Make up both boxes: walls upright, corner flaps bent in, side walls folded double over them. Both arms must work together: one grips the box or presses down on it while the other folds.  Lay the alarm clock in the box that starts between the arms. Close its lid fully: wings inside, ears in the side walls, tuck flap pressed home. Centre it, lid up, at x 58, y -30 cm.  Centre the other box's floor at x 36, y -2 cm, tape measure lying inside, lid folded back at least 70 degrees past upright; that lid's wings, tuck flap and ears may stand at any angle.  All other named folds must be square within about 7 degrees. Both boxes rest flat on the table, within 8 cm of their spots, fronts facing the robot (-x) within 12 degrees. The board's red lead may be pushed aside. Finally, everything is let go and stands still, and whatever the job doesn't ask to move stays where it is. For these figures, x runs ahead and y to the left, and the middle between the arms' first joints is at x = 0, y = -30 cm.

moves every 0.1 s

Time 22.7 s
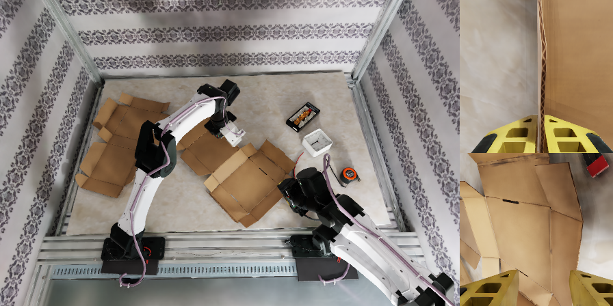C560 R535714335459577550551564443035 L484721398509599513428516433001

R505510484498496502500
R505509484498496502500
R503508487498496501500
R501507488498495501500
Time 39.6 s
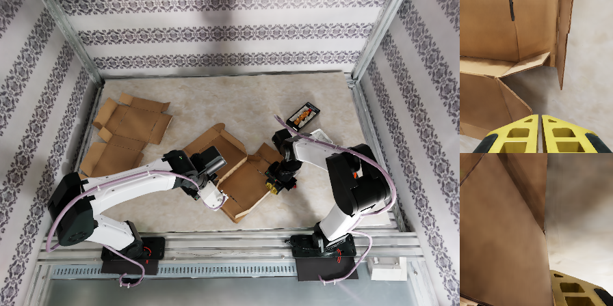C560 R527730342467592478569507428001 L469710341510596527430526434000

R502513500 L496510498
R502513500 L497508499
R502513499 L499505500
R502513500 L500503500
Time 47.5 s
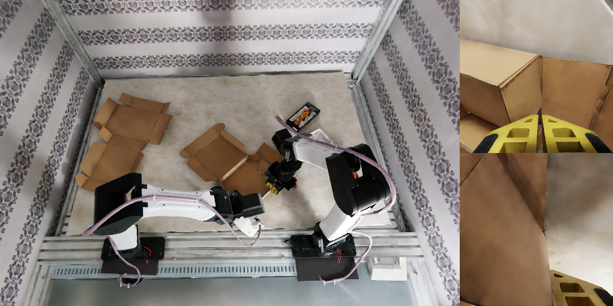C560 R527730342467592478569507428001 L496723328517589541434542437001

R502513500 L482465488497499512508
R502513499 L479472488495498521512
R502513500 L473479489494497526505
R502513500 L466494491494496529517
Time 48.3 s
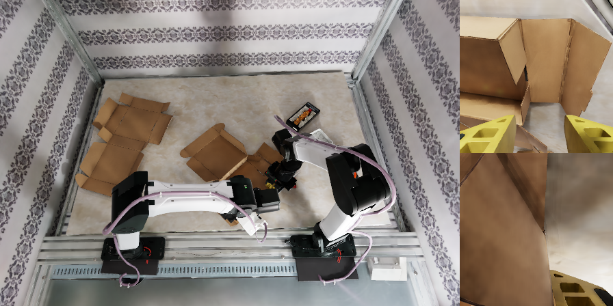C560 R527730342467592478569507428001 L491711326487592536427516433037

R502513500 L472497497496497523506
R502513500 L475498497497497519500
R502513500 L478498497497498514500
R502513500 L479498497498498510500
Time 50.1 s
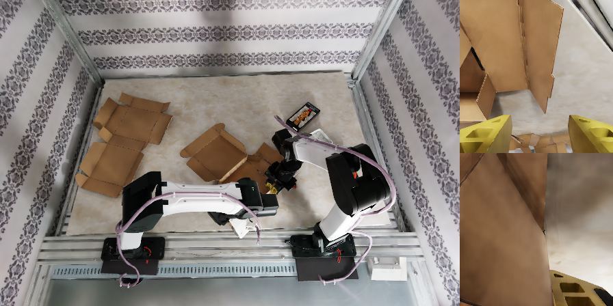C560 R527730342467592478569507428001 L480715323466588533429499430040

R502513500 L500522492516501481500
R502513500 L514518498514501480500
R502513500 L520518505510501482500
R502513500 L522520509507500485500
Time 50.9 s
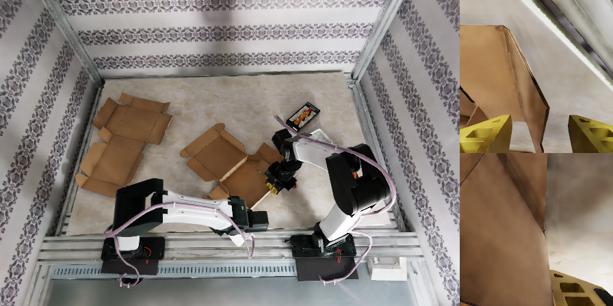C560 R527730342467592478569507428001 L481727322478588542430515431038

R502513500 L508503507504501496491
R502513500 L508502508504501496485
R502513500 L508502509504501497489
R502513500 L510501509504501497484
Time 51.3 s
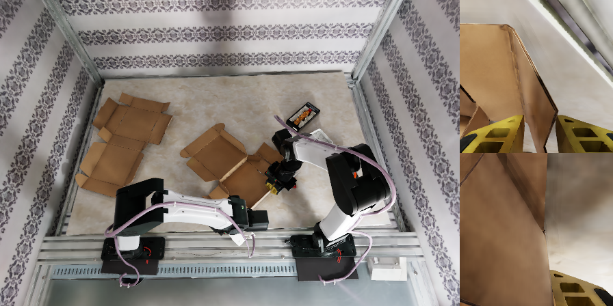C560 R527730342467592478569507428001 L481727322478588542430516430018

R502513500 L511500509504502496489
R502513500 L513498509504502496485
R502513500 L513498509504502496490
R502513500 L509493506499502500500
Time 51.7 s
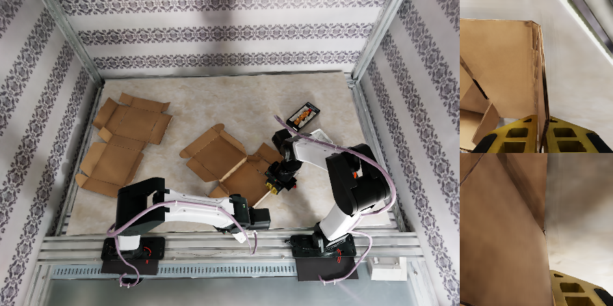C560 R527730342467592478569508428001 L483727324479587544430519431001

R502513500 L508486505495501503500
R502513500 L511479508493501506500
R502513500 L513476510492502506500
R502513500 L516477513493502506500
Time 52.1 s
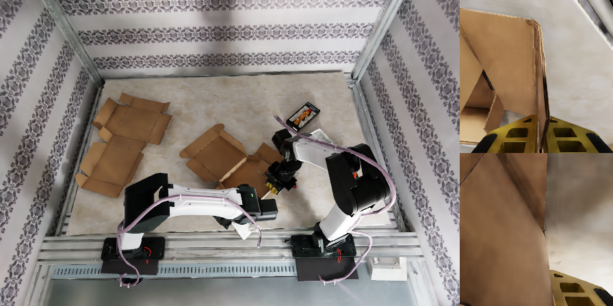C560 R527730342467592478569508428001 L485721325471589536429505430001

R502513500 L517480515493502505500
R502513500 L517486515496502502500
R502513500 L516491513
R502513500 L515495512
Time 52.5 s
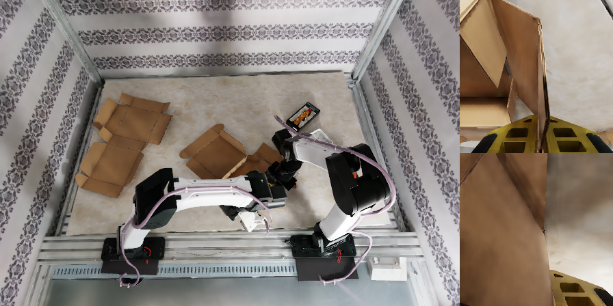C560 R527730342467592478569508428001 L488715329467589532429498429001

R502513500 L515496512
R502513500 L516498513
R502513500 L517499513501501497500
R502513500 L514500511501501497500
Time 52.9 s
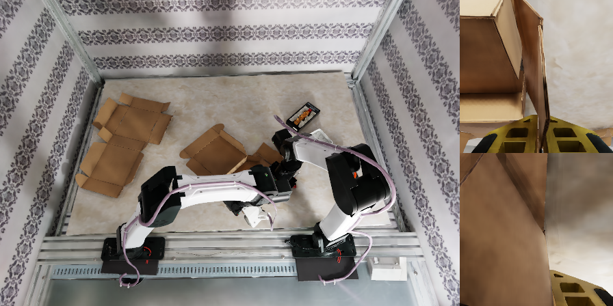C560 R527730342467592478569508428001 L491713332466589531429498429001

R502513500 L511502507501501497500
R502513500 L508503504501502498500
R502513500 L507504503
R502513500 L507504504501501498520
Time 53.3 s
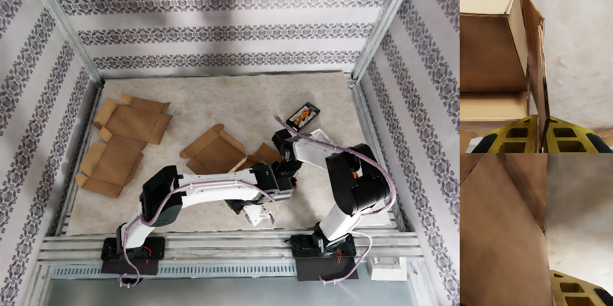C560 R527730342467592478569508428001 L492713333466589532429498429004

R502513500 L506504503501501498520
R502512500 L506503503501501498513
R502513500 L506501502501502497500
R502513500 L504500502
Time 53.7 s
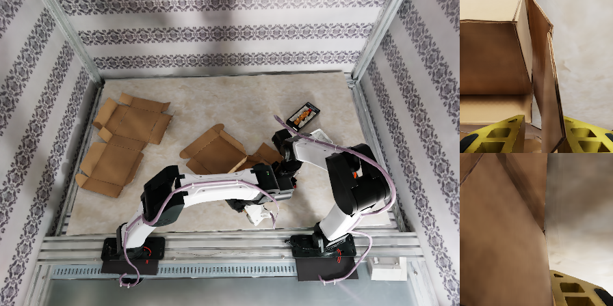C560 R527730342467592478569508428001 L493714333468589532429499430020

R502513500 L503499501
R502513500
R502513500 L499498500
R502513500 L497488500
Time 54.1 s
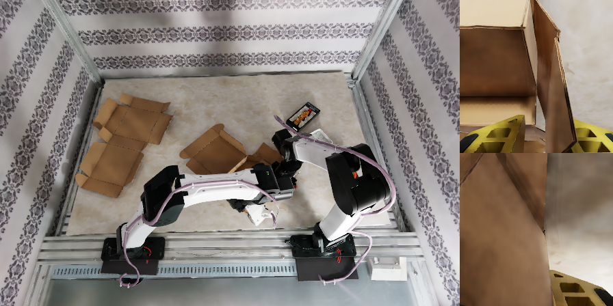C560 R527730342467592478569508428001 L494715333469589532428500430020

R502513500 L497478499
R502513500 L496468498
R502513500 L494460497
R502513500 L491468496
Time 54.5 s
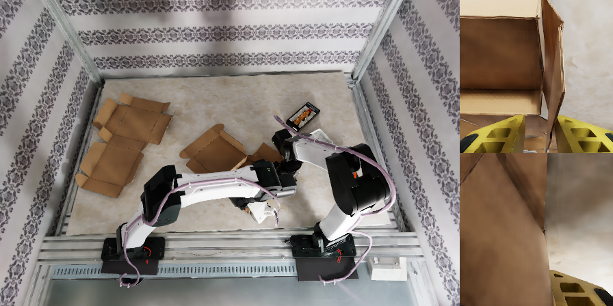C560 R527730342467592478569508428001 L496709334471590533428502430020

R502513500 L488476496500500503500
R502513500 L487483496499500503500
R502513500 L489484496
R502513500 L491485496
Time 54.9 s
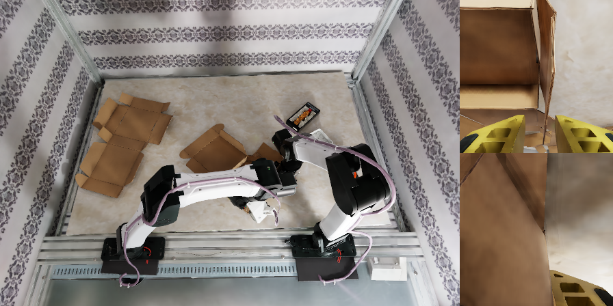C560 R527730342467592478569508428001 L495708333469590532428500430020

R502513500 L492485497
R502513500 L494486497
R502513500 L496489498
R502513500 L498494498
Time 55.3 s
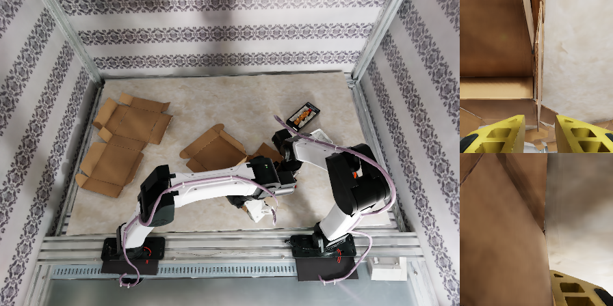C560 R527730342467592478569508428001 L493704333469590532428500430020

R502512500
R502512500 L501502499
R502513500 L501502500
R502512499 L501502500
R502512499 L501502500
R502512499 L501502500
R502512499 L501502500
R502512499 L501502500
R502512499 L501502500
R502512499 L501502500
R502512499 L493501492500499500508
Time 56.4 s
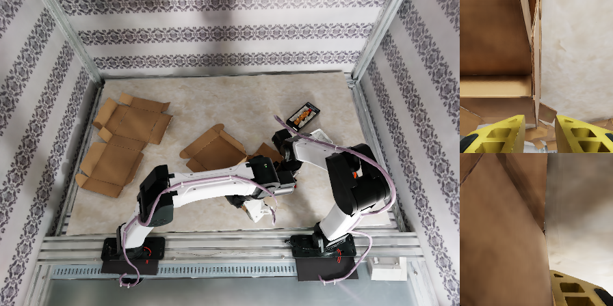C560 R527730342467592478569508428001 L492704333469589532428500430021

R502512499 L485501483500499500508
R502512499 L477500476500499500513
R502512499 L477498471501499498509
R502512499 L488498480501498496500
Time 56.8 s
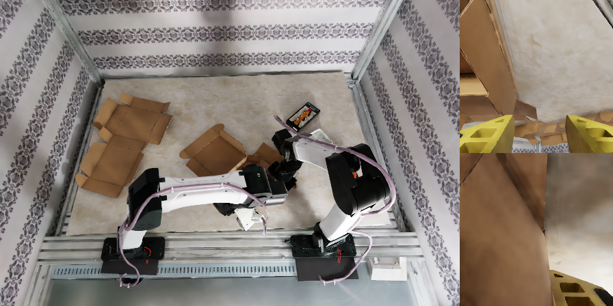C560 R527730342467592478569508428001 L485702327466588533427498431036

R502512499 L497501489500497496500
R502512499 L502519496500497497500
R502512499 L502535497500498498500
R502512499 L501533498500498498500
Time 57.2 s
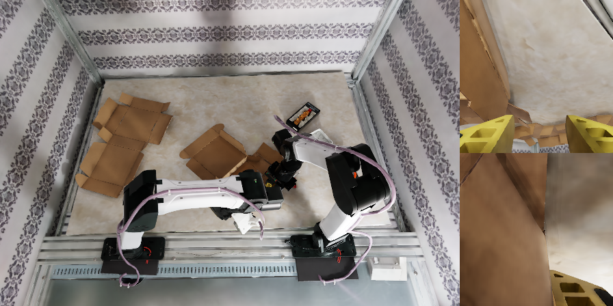C560 R527730342467592478569508428001 L483706325466588533428498431036

R502512499 L505522498500498496500
R502512499 L514513504500498495500
R502512499 L518511510499498497500
R502512499 L521510515
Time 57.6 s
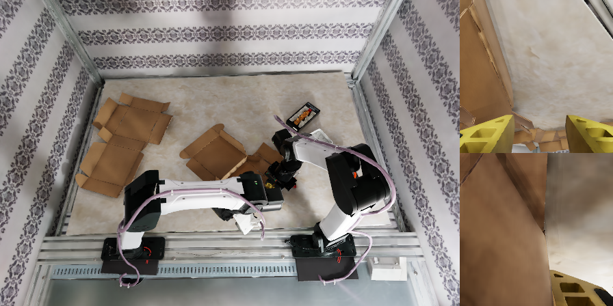C560 R527730342467592478569508428001 L486708326469589533428501430036

R502512499 L523511519
R502512499 L520513520
R502512499 L518512519
R502512499 L512519514499501503500
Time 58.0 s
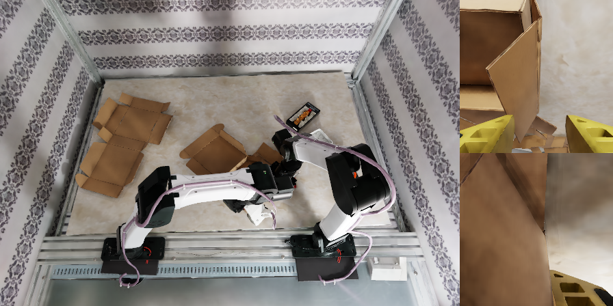C560 R527730342467592478569508428001 L494709332472590533430504429036

R502512499 L506525510499501504500
R502512499 L500531506499501504500
R502512499 L500536505499501503500
R502512499 L499532504499501503500
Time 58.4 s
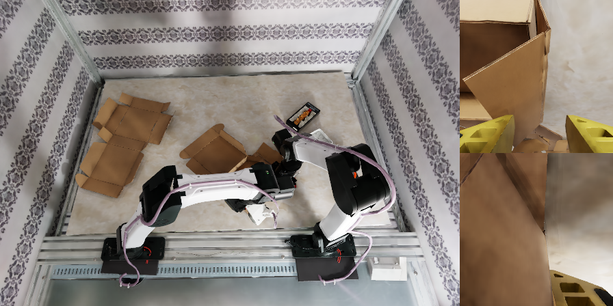C560 R527730342467592478569508428001 L494713333470590532429502429036

R502512499 L500533504
R502512499 L501532504
R502512499 L500532503
R502512499 L500528503
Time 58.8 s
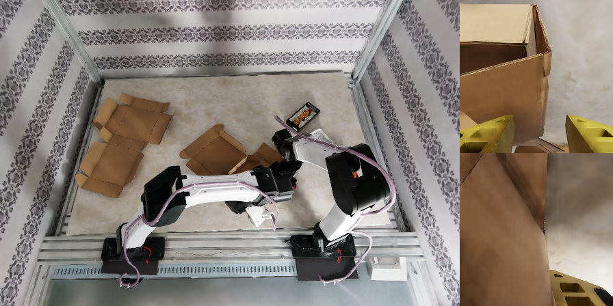C560 R527730342467592478569508428001 L494718333470590532429501430036

R502512499 L500527503500500502494
R502512499 L499526503500500502494
R502512499 L498527502
R502512499 L497528502
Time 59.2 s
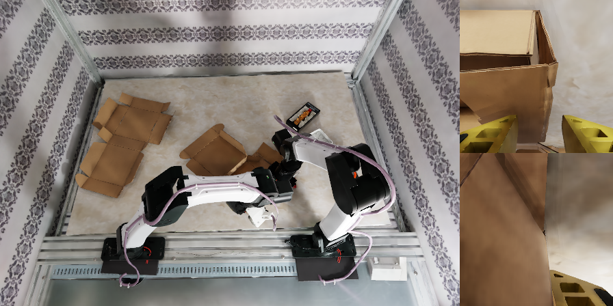C560 R527730342467592478570508429001 L495720333471590532429502430030

R503512499 L497530502
R503512499 L498530502
R503512499 L497529502
R503512499 L497529502
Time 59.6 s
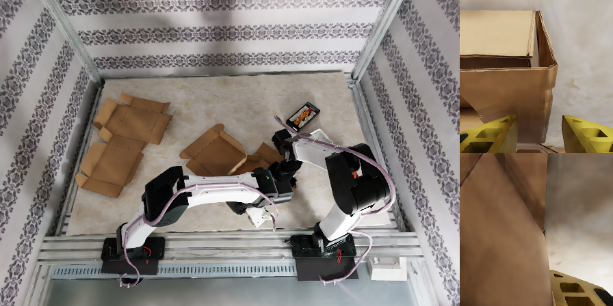C560 R527730342467592478570508429001 L495720333471590533429502430030

R503512499 L497529502
R503512499 L497529502
R503512499 L498529502
R503512499 L497529502
R503512499 L497529502499500503470
R503512499 L497529502499500503470
R503512499 L495529499497499504489
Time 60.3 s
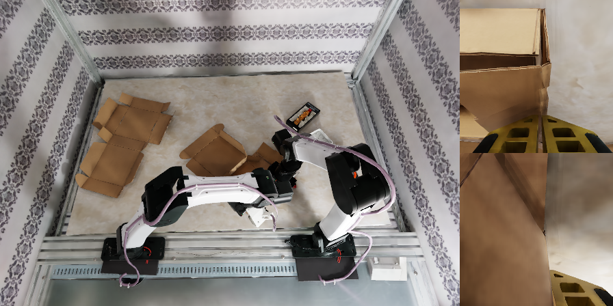C560 R527730342467592478570508429001 L495720334471589535428504430000

R503512499 L496529499497499503500
R503512499 L496528499497499503500
R503512499 L496528499497499503500
R503512499 L496528499498499503500
R503512499 L496528499498499503500
R503512499 L496527500498499503500
R503512499 L496527499497499503500
R503512499 L496528499497499503500
R503512499 L496528499497499503500
R503512499 L496527499498499503500
R503512499 L496527500498499503500
R503512499 L496527500498499503500
R503512499 L496528499497499503500
R503512499 L496528499497499503500
R503512499 L496528499497499503500
R503512499 L496527500498499503500
R503512499 L500500500500500500500
R503512499
R503512499
R503512499
R503512499 L499492501499500500525
R503512499 L498482502499500500525
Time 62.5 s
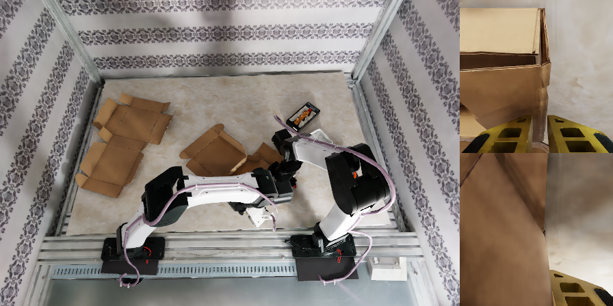C560 R527730342467592478570508429001 L495719334471589535428504430016

R503512499 L492481510500500499539
R503512499 L485484518500499500523
R503512499 L477489525501499500533
R503512499 L473495529501500501523
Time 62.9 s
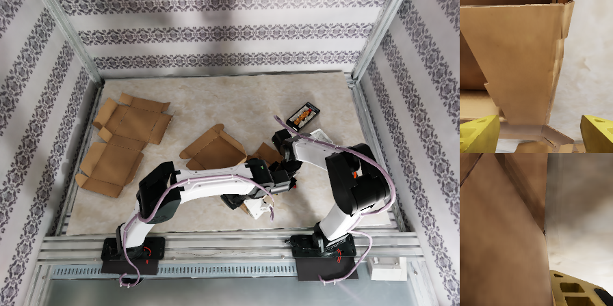C560 R527730342467592478570508429001 L492715339472590533430504429063

R503512499 L473500529502501501534
R503512499 L479501532503502498523
R503512499 L489500524504503497511
R503512499 L497499516504503497500
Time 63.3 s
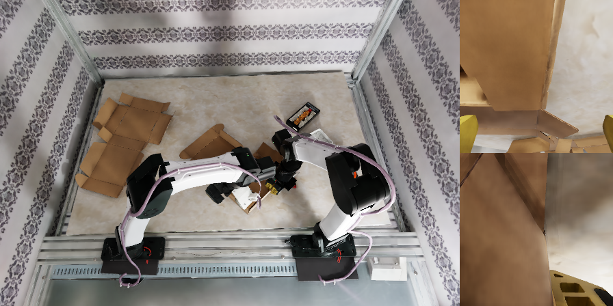C560 R527730342467592478570508429001 L484715346470590532431503428091

R503512499 L503508510504503497500
R503512499 L501518508503502498500
R503512499 L500517506503502499500
R503512499 L500518507503502499500
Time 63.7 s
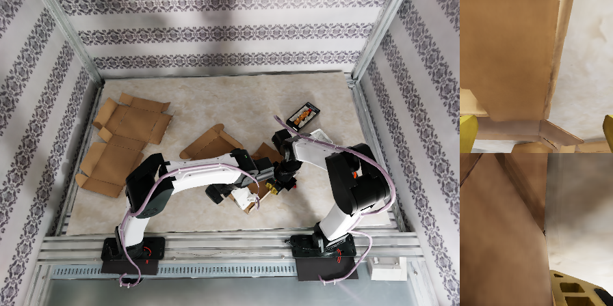C560 R527730342467592478570508429001 L484719347471590533430504429091

R503512499 L501519509503501498500
R503512499 L500522509503501499500
R503512499 L500518508503501499500
R503512499 L500513508503501500500
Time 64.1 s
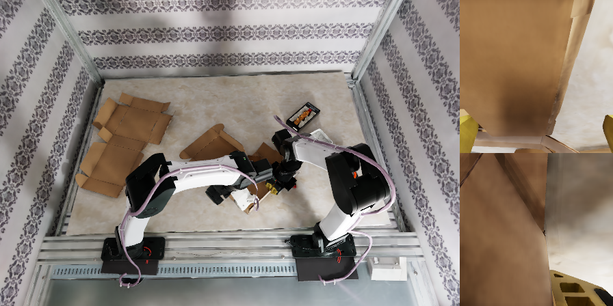C560 R527730342467592478570508429001 L484722347473590533429505429091

R503512499 L500511507
R503512499 L497509508
R503512499 L495509509
R503512499 L493509511
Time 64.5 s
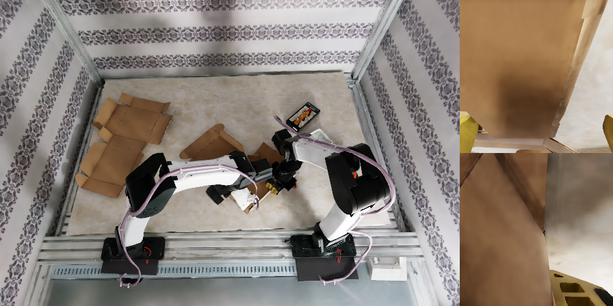C560 R527730342467592478570508429001 L484722348474590534429506429091

R503512499 L492509511
R503512499 L492508511
R503512499 L493507511
R503512499 L493505511
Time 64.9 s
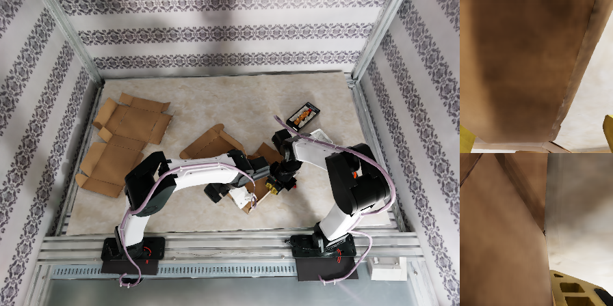C560 R527730342467592478570508429001 L482724349473590533429504430091

R503512499 L493504511
R503512499 L493503510
R503512499 L494502510503499500500
R503512499 L494501509503499500500
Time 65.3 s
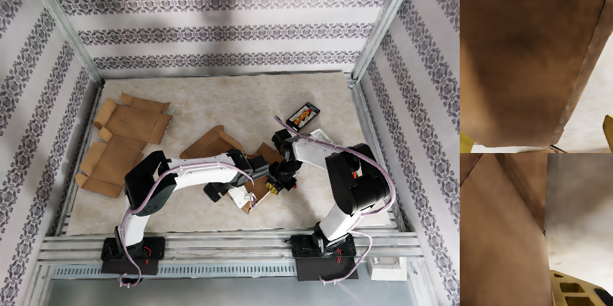C560 R527730342467592478569508428001 L482724350473590533429504430091

R503512499 L495501508503499500500
R503512499 L495501508503499500500
R503512499 L495501508503499500500
R503512499 L495501507503499500500
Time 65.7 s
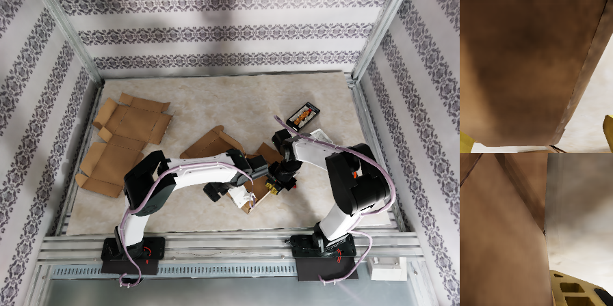C560 R527730342467592478569508428001 L482724351473590533429505430091

R503512499 L495501507503499500500
R503512499 L497501504
R503512499 L498501503
R503512499 L498500502
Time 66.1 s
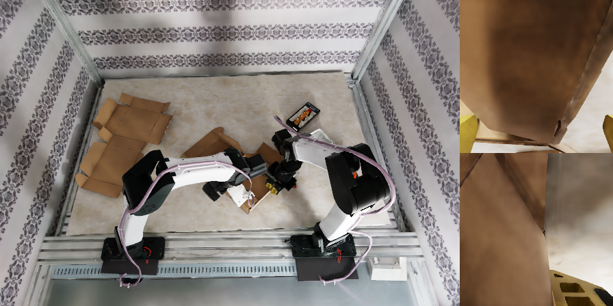C560 R527730342467592478569508428001 L481724352474590534429506430091

R503512499 L498500502
R503512499 L498500502
R503512499 L498500502
R503512499 L498500502
R503512499 L498500502
R503512499 L498500502
R503512499 L498500502
R503512499 L498500502
R503512499 L498500501
R503512499 L498500501
R503512499
R503512499 L505493496
